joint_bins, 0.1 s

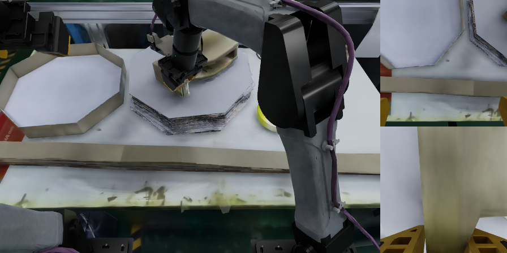R joints 33 124 113 -65 -1 -9, 397 35 113, 19 15 -97, 67 -74 2, 28. L joints 13 78 98 -84 6 10, 274 279 299, 45 0 -89, 3 -100 1, 93. Camera -81 0 551, 61 1 -80, 1 -100 0

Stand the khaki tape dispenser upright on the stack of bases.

127 126 126 129 128 127 0 128 128 128 128 128 128 255
